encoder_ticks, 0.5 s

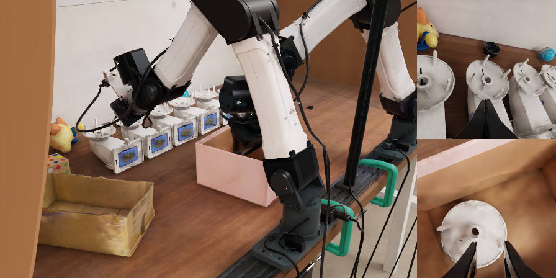R joints 67 121 88 -51 27 80, 235 102 70, 46 -8 -88, -25 -97 -4, 24. L joints 0 112 61 23 24 -14, 521 187 132, 81 -39 -43, -22 -89 40, 0. Camera -289 807 480, 61 -69 -40, -75 -66 -1
2813,3427,3050,1471,2359,2959,24,2052,3324,2746,2309,2321,1892,0

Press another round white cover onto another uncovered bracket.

2815,3462,3032,1488,2372,2967,24,2052,3324,2746,2309,2321,1892,0
